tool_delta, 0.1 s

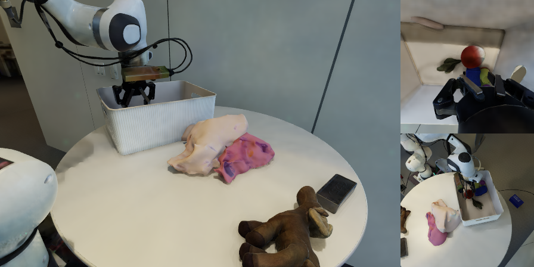R -228 253 690, -9 99 14, -82 0 -57, 67. Camera 353, 1 44 90, 100 -3 0

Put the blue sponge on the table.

R496495522500501499500
